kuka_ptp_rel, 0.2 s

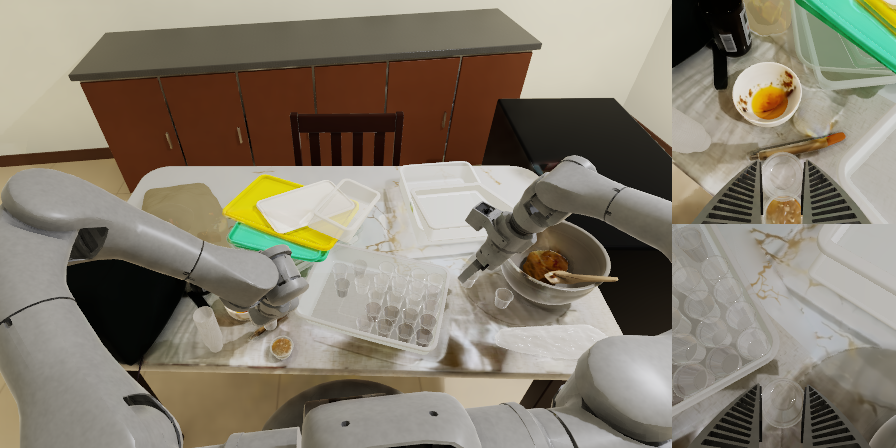R joints 6 -75 -98 -101 71 -62 18, 552 -337 88, 28 19 -94, 58 -82 1, 41. L joints -33 34 141 -135 -168 -38 59, 479 168 89, 40 19 -90, 43 -90 1, 42. Camera -112 41 914, 73 -5 -68, -9 -100 -3

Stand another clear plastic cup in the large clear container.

R: PTP_REL {A1 1.07, A2 -0.23, A3 0.25, A4 -0.45, A5 0.08, A6 -1.27, A7 0.48}
R: GRIP(41.0)
L: PTP_REL {A1 -1.14, A2 0.30, A3 -0.91, A4 -0.16, A5 -0.92, A6 0.94, A7 0.84}
L: GRIP(41.2)
